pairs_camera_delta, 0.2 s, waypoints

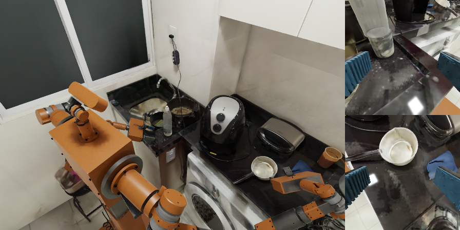R 511 292 883, 9 18 98, 97 -23 -5, 88. L -132 121 1259, 92 24 31, 8 66 -75, 88. Camera 985, -1 -74 -67

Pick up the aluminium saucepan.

R: position x=+15 y=-6 z=+29 rotation rx=+1.0 ry=-0.4 rz=+0.4 grip=+1 | L: position x=+0 y=+0 z=+0 grip=-1
